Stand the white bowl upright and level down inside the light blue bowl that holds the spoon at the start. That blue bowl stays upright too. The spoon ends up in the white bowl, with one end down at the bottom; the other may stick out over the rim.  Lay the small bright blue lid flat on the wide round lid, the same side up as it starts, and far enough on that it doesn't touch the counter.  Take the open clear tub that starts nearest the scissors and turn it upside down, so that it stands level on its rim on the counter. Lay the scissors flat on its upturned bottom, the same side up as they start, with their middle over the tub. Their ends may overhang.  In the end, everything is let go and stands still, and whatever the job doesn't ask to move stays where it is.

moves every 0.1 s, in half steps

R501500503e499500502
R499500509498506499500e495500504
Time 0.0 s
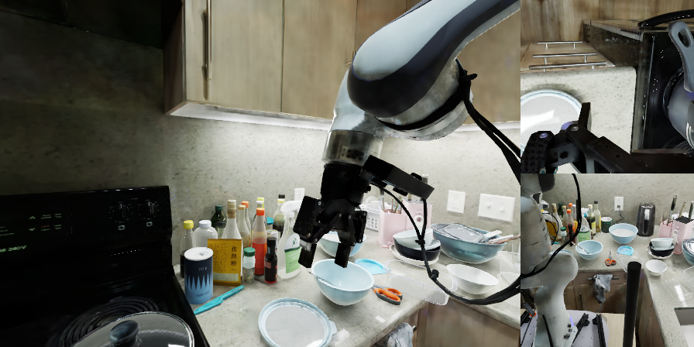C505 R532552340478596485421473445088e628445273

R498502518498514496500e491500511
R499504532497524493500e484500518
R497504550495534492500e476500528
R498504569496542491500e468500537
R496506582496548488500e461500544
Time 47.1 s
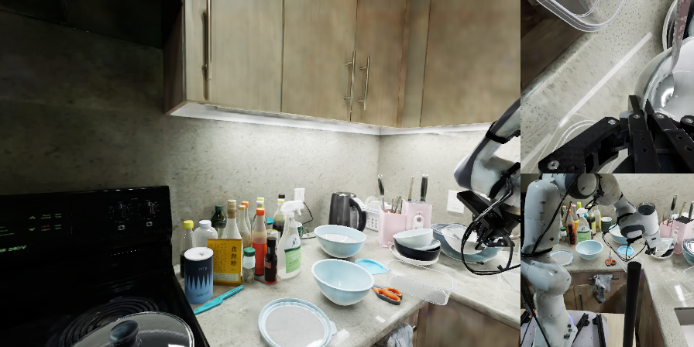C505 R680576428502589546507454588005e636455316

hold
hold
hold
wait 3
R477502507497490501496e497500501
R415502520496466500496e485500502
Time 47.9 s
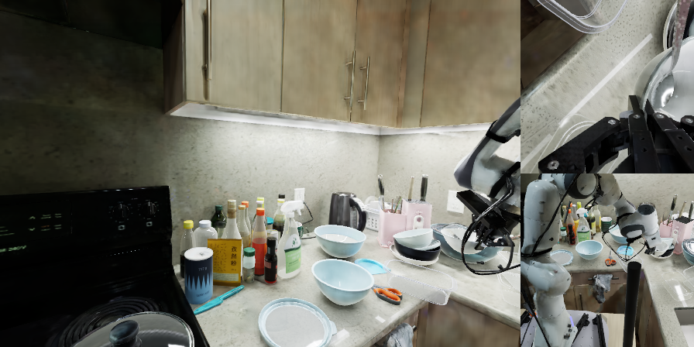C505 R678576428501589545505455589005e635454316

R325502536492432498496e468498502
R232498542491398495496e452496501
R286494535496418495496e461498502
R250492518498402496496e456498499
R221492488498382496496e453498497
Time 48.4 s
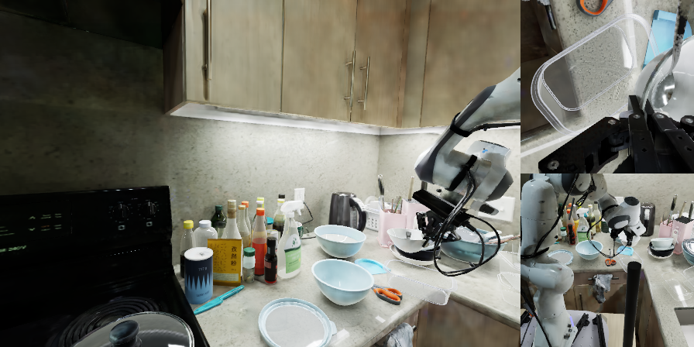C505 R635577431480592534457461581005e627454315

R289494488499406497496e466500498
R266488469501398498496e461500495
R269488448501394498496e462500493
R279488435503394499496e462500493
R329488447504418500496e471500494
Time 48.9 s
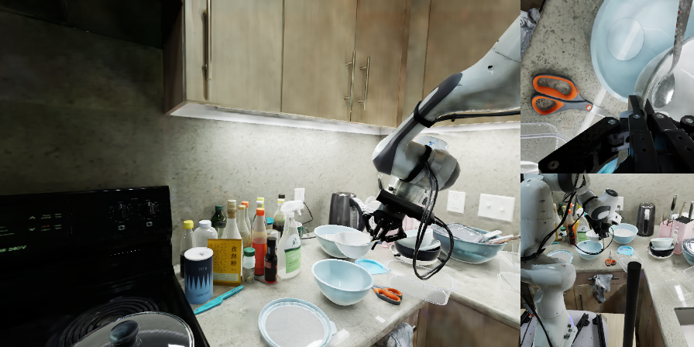C505 R589576421465593513416463538005e619453313

R405490472504450500496e484502500
R465494495503474502496
R498496511503486502496
R505496515503492502496
R503498514503494502496
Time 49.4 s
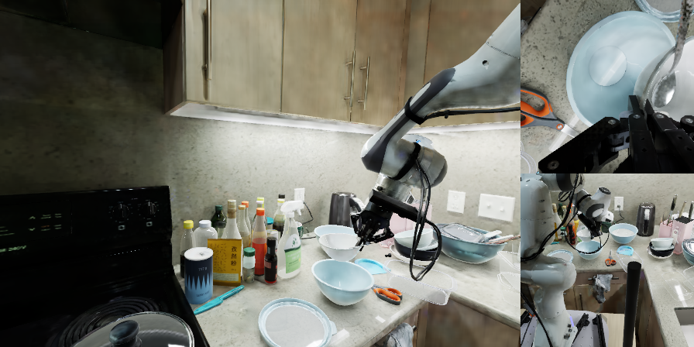C505 R581575418464593508411463525005e618453312

R501498514502494504496
R497498512
R495500511
R493504507
R491506506
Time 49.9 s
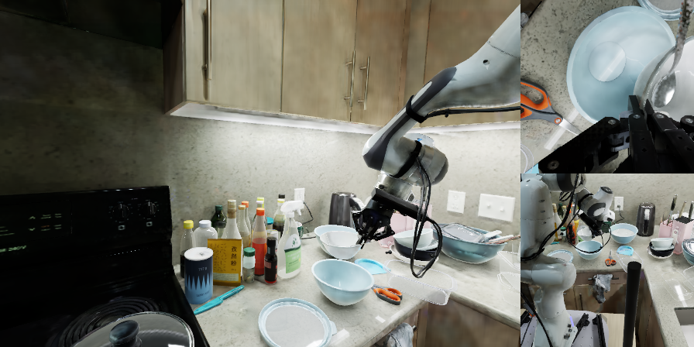C505 R582574419463592508410462523005e618453312

R491506504
R494504501
R499502502
hold
hold
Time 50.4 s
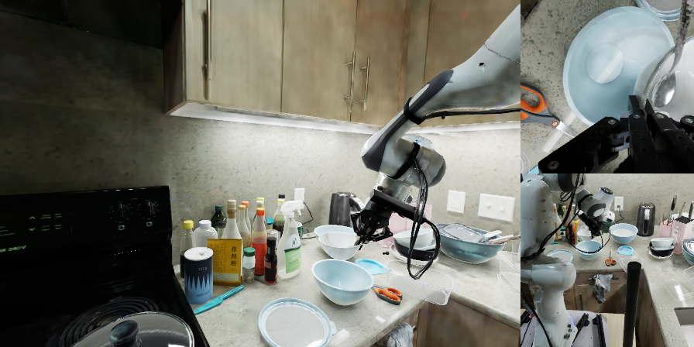C505 R581575419462592508411461523005e618453313

hold
hold
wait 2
R501530498
R503560499
R506570499
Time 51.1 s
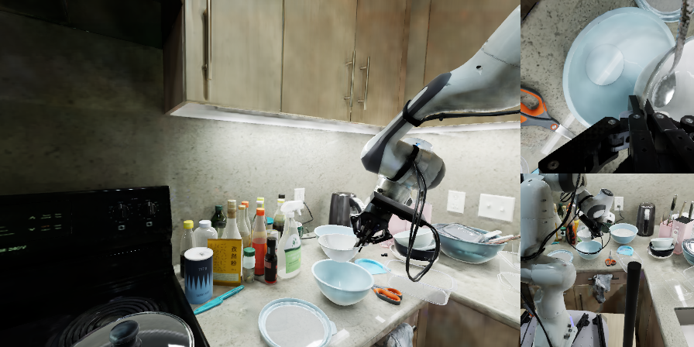C505 R580576419461592507411460523005e618454314

R507588500
R510590499
R509582501
R509574501
R508562502
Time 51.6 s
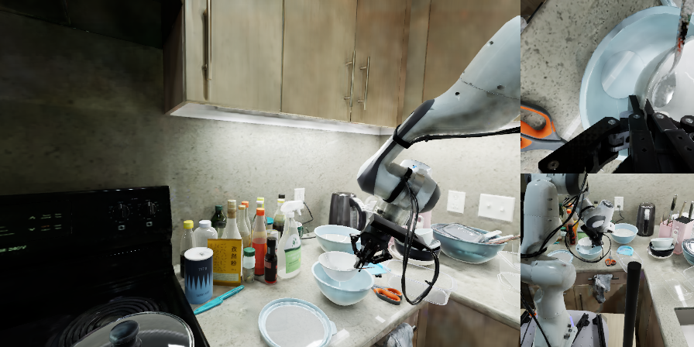C505 R581593418461592507411460523005e616459323

R505550503
R504540505
R503532507
R504528509
R504524509
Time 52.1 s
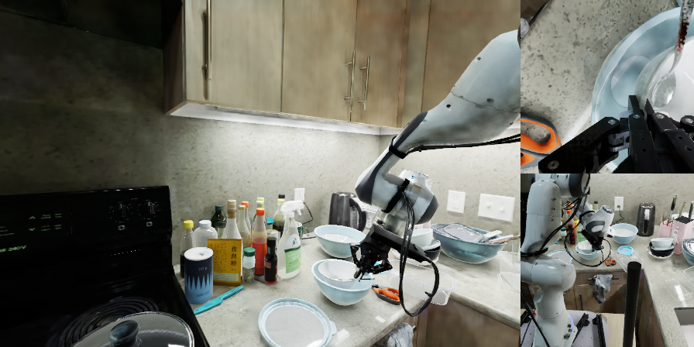C505 R581599418461592507411460523005e616462327

R504524509
R505524508
R503524507
R503518507
R503512507
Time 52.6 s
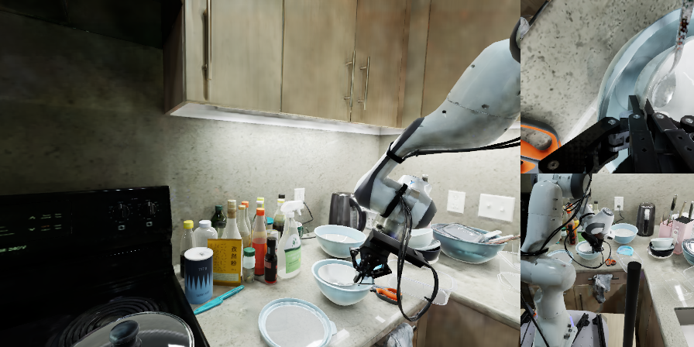C505 R581603418461592507411460523005e615463329

R503508507
R505506508
R504504505
R503504502
hold
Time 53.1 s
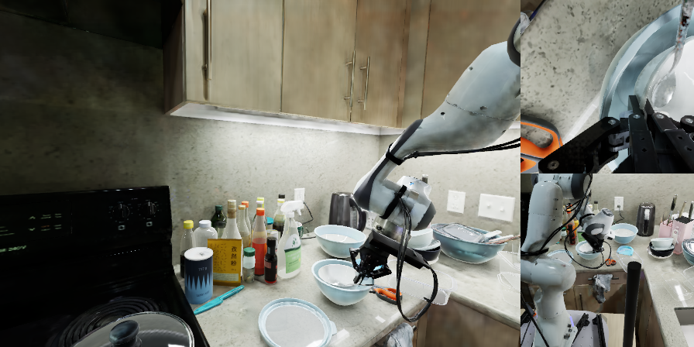C505 R582603419462592508411461523005e615464329

hold
hold
hold
hold
R500498500500500500514
R500498500500500500510
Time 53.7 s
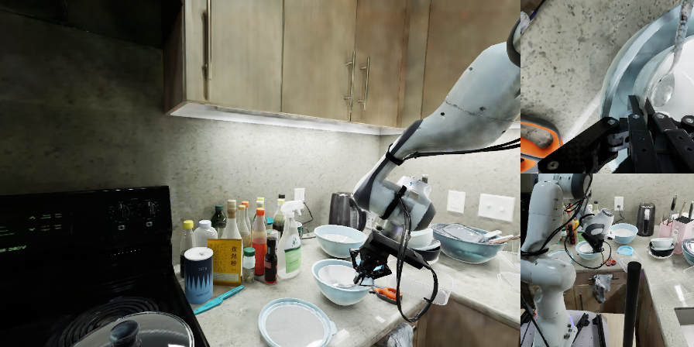C505 R582604419462592508411461523005e615464329

R500498500498500499509
R500500496
R501502494
R501502494
R501502494
R501502494
R501502494
R501502494
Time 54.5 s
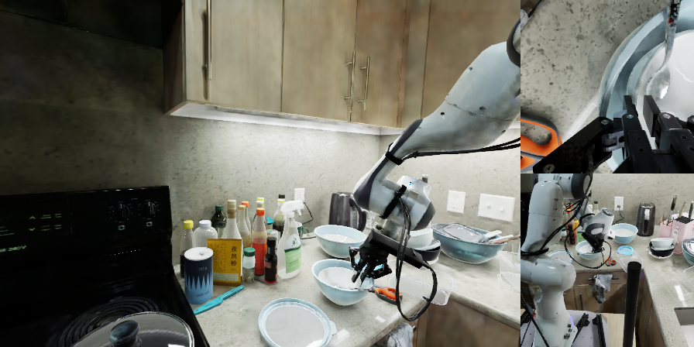C505 R582603420462592509411461523014e615464329

R501502494
R512472491
R523440489
R525408490500502500522
R522384488500502500522
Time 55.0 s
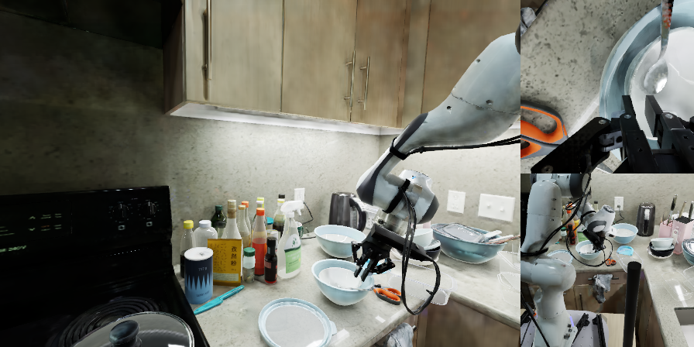C505 R584597420463592508410462523023e616461326

R514372485502500501518
R507372481500500500509
R504410479
R503448480
R502480482
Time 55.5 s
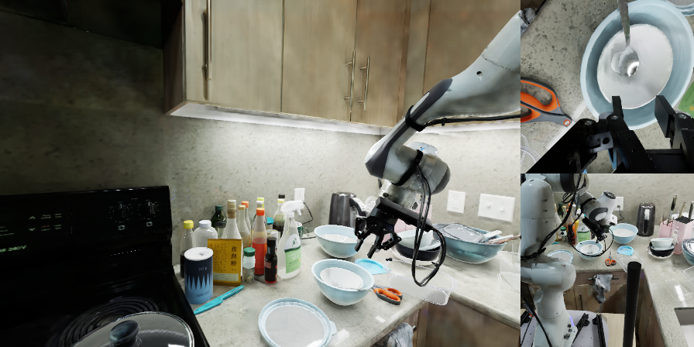C505 R585579419462592509411461523036e618454315

R502496485
R502500489
R502496492
R500494496
R500492496
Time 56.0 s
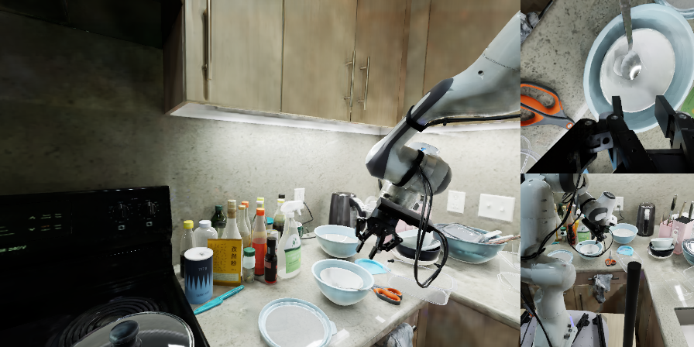C505 R586580418463592508410462523036e618454315

R499494497
R499496497
hold
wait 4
R500500507e500502504
R504502524501494498500e500510519
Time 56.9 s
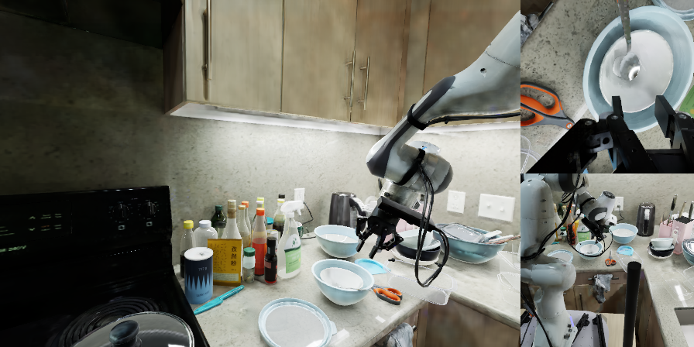C505 R586579418463593508410462523036e618454315

R511502551503488495500e500520538
R520504583504480493500e500534561
R530514615505472489500e502554588
R548526640504468486500e506572612
R565540655503462483500e511590627
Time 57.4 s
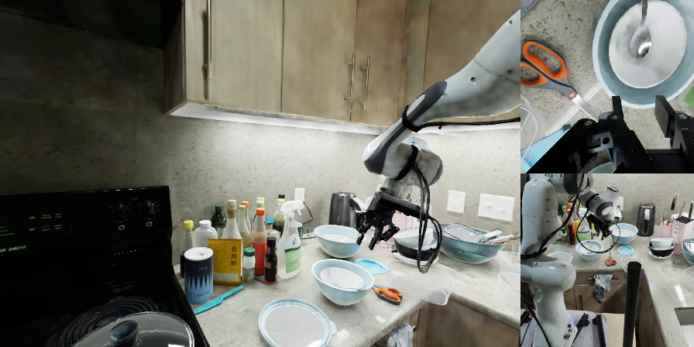C505 R591577430470595506405470510036e619458322

R581552662503460480500e516606634
R596560662502460478500e521618635
R606564656501460475500e525628628
R613566644501462475500e528632618
R615564629500466477500e531634606
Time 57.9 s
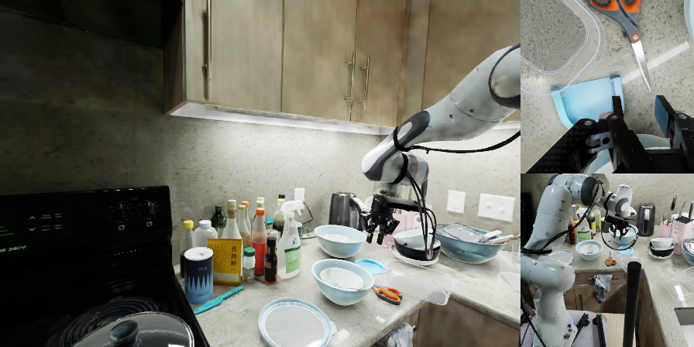C505 R612585453488599501401488489036e622474339

R611560613499470478500e532628590
R601554595497474482500e531620575
R580546577498480485500e526604561
R552536560498484492500e519584545
R524526545501488498500e513562532
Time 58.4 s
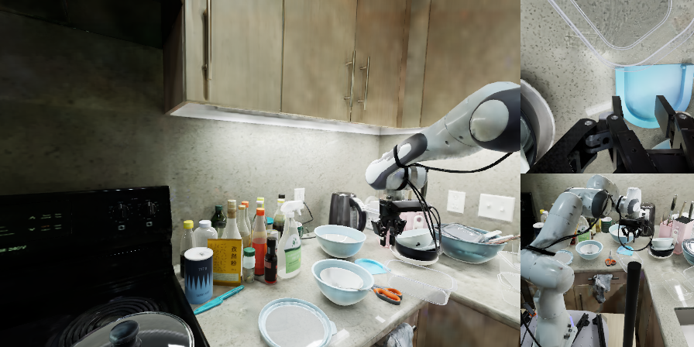C505 R629590464501600498402501479036e626487349

R506520532501490503500
R500516523501492503500
R497514520500492504500
R497514517501494506500
R497516517501494506500
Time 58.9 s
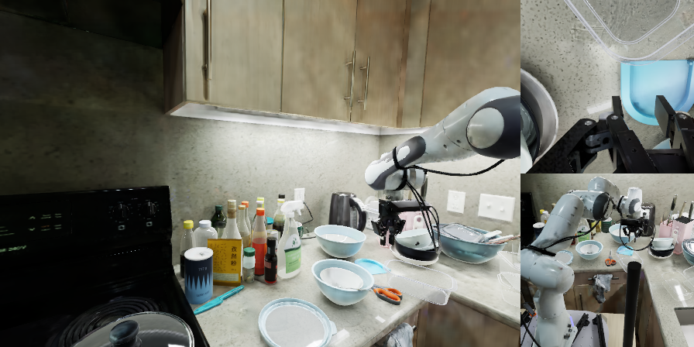C505 R630591466502600498403502477036e626490351

R496516514501494506500
R495512511501496506500
R495506509
R495500504
R494496501
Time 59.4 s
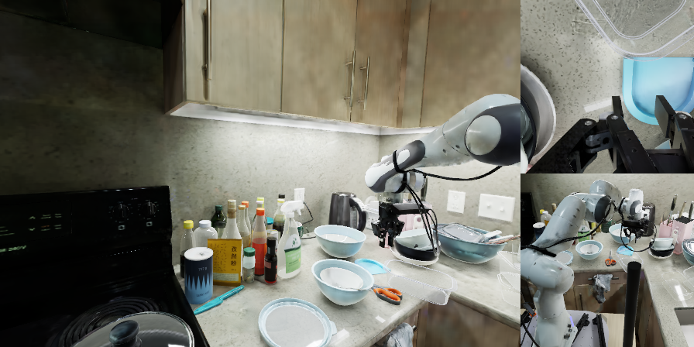C505 R630593468501600499403501475036e627493352

R494496499
R495498497
R498498496
R500498496
R500498496
R500498496
R500498496
R500498496
R500498496
R500498496
R500498496
R500498496
R500498496
R500498496
R500498496
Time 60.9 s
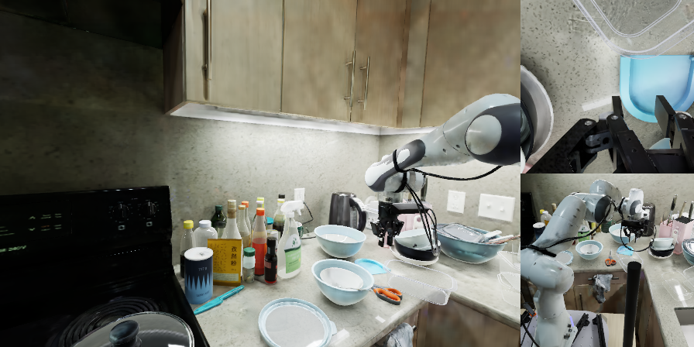C505 R629593468500600499403499475036e627493352

R503528499
R502560504
R503580511
R503576518
R502574527
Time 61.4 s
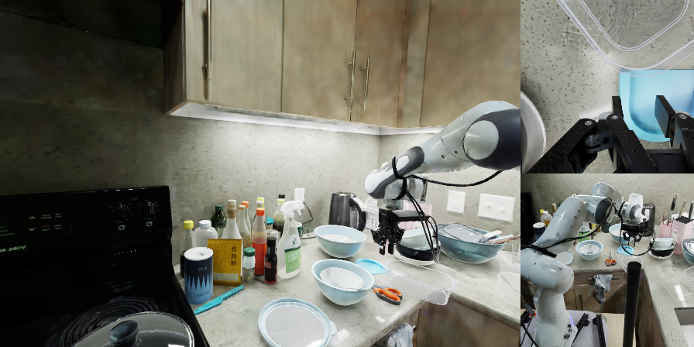C505 R630601465500600496403498475036e627496353

R502566532507500500500
R502558534507500500500
R502550534508500498500
R501544536508500498500
R501540536508500498500
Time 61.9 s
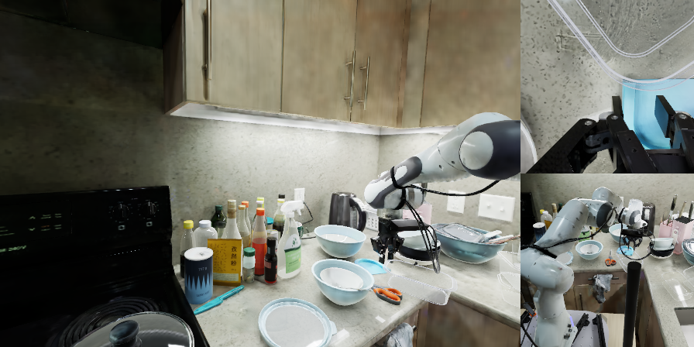C505 R630609465499600495403498475036e628500355

R502536534508500498500
R502536534508500498500
R501534533508500498500
R501534533508500498500
R501528533508500498500
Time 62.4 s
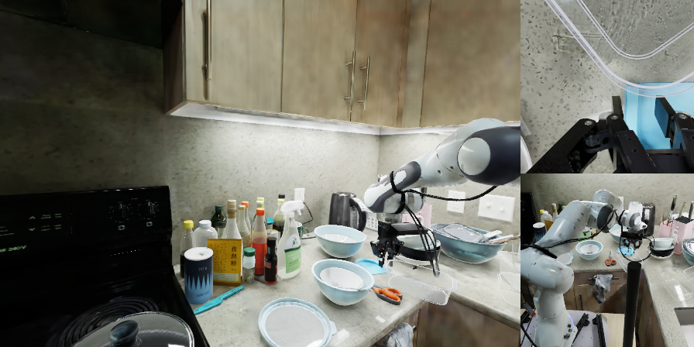C505 R630613465499600495403498475036e628503356

R501524533508500498500
R501518533508500498500
R502516532508500498500
R502516532508500498500
R500516531508500498500
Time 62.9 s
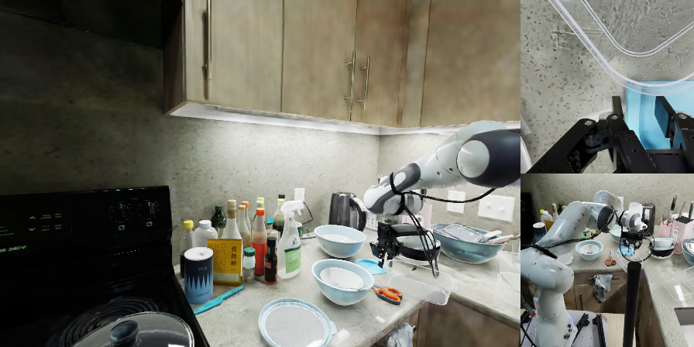C505 R630614467500600496403499475036e628504356

R500514526506500499500
R500510519
R502504513
R502500508
R503496502
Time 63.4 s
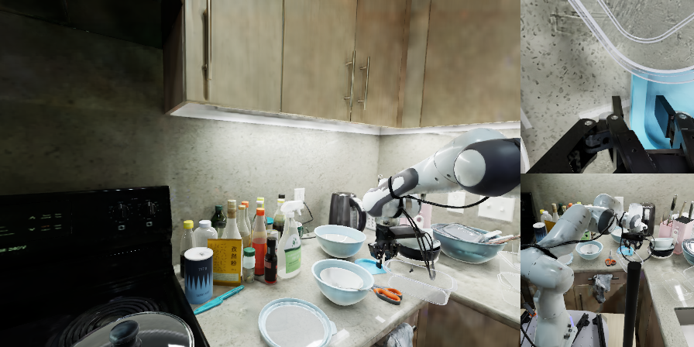C505 R630616470500600499403499475036e628508357

R503496499
R503496495
R501498494
R500498493
R500498493
R500498493
R500498493
R500498493
R500498493
R500498493
R500498493
R500498493
R500498496
R500498496
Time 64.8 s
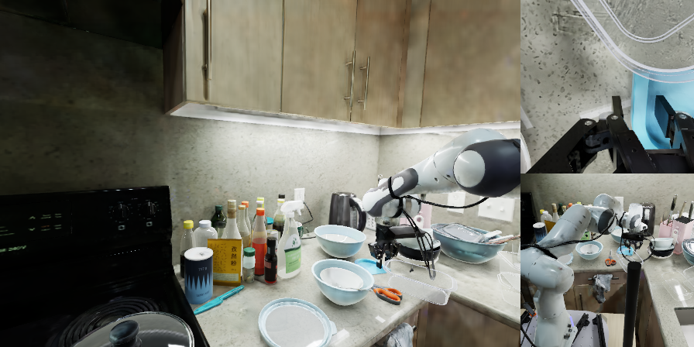C505 R630616470500600499403500475036e627508357

R499496497
R499496497
R501496498500500500464
R501498498500500500464
R501500498500500500468
R500500500500500500478
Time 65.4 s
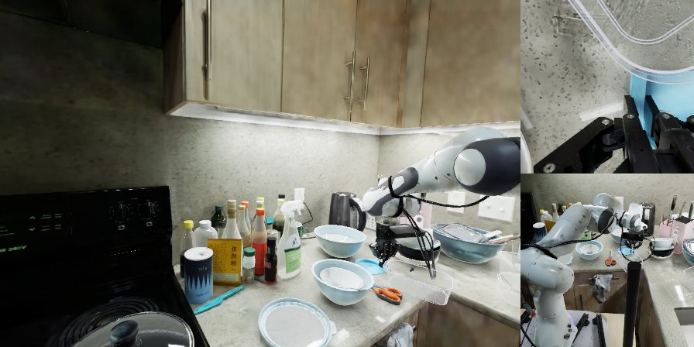C505 R630615469500600498403500475013e627507357

R500502500500500500487
R502500501502500501488
R502500501502500501488
R501500503
R501502503
R500502504
R500502504
R491494504503484499490
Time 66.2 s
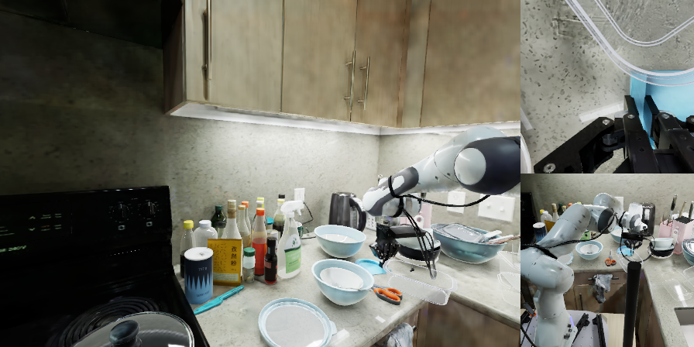C505 R630615469500600498403499475013e627507357

R482486503502468501490
R471480501502452501490
R462476500502444501490
R457476497500440500490
R455478493500440500490
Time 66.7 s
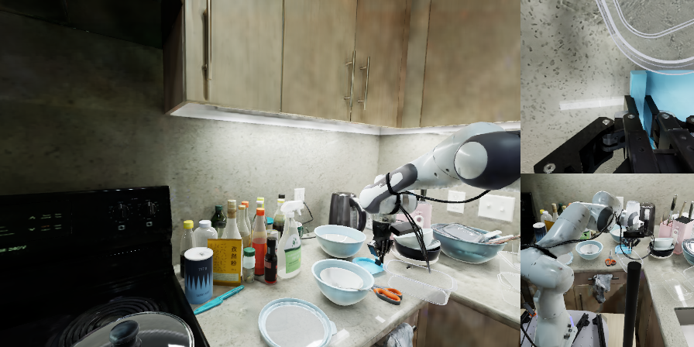C505 R625612469500600499414500449013e626504356

R457480490500440500490
R456480487500440500490
R453474481500444500490
R450468474500450500490
R451462465500466500490
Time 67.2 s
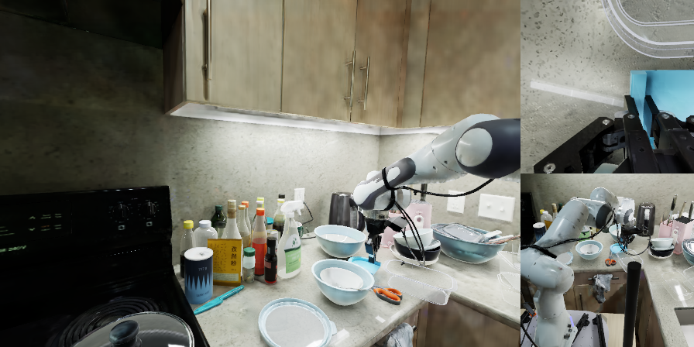C505 R616608467501600498434499425013e625499354

R453456457500480500490
R467444459502492501490
R478434463503498499490
R483424466
R480418467503504499490
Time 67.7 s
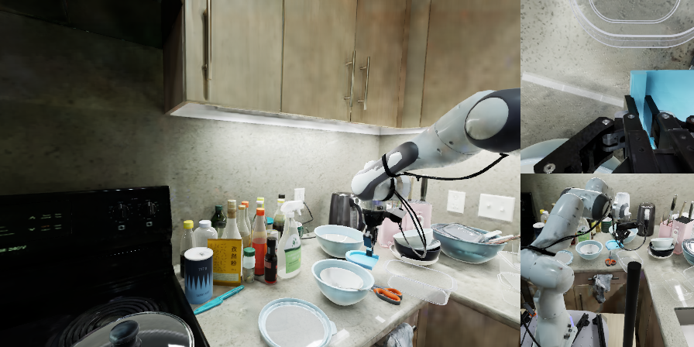C505 R611598461501600499437500422013e624488349

R461426457502498501490
R443436448500494500490
R443454451499492502490
R435466449500490500490
R431474448500488500490
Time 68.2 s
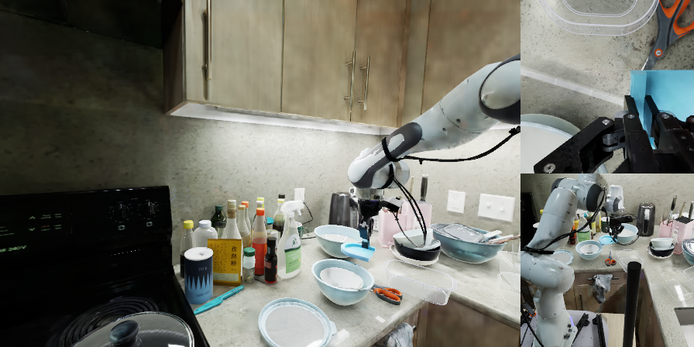C505 R602588452501600498441499419013e621477343

R433478452502488501490
R428484453503486499490
R424488456503484499490
R423492457503484499490
R418494457504484500490
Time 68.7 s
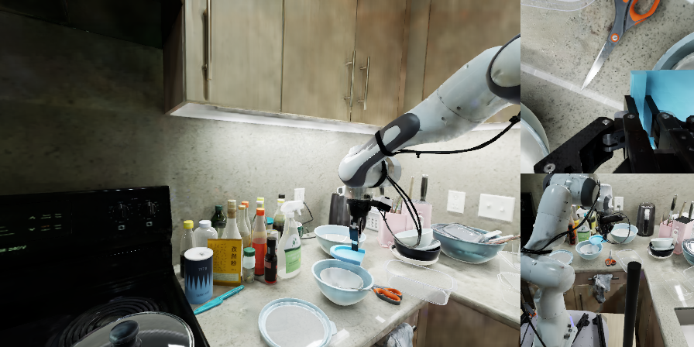C505 R589586443501600497448498415013e618472338

R418494457504484500490
R422492459506484499490
R422492459506484499490
R419492460506484499490
R421492461504484500490
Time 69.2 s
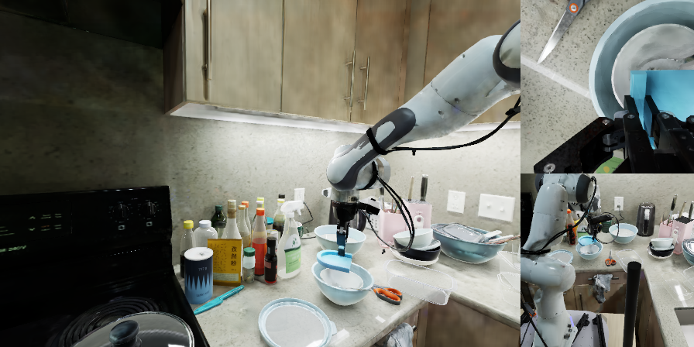C505 R572586432501600497458498409013e614468334

R420492458504484500490
R420492458504482500490
R422492459506482499490
R423492457506482499490
R421494456504482500490
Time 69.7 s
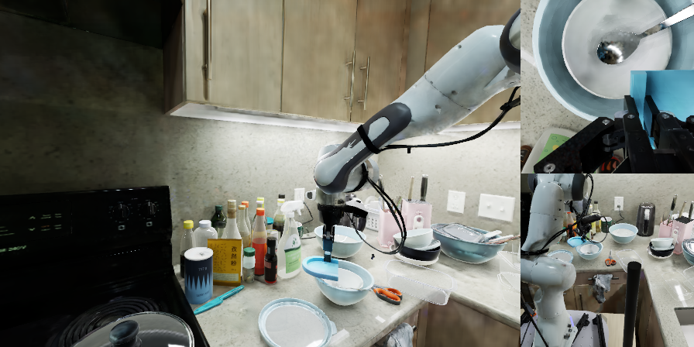C505 R558587422501600497469498405013e610466330

R424494456504482500490
R424494456506480501490
R422494455506480501490
R424494456506480501490
R424500456504480500490
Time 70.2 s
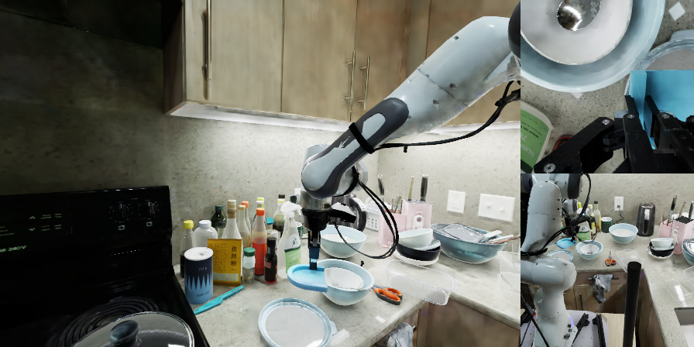C505 R544587410502600497482498402013e606465327

R429506459504482500490
R435510465506486501490
R450508479505490503490
R463514491505494503490
R473520502505496503490
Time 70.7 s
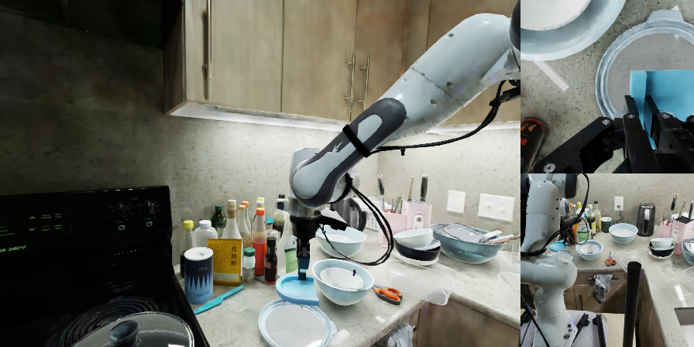C505 R536590402502600498489498401013e603464326

R475524506
R474524508
R473524509
R472522511
R473522514
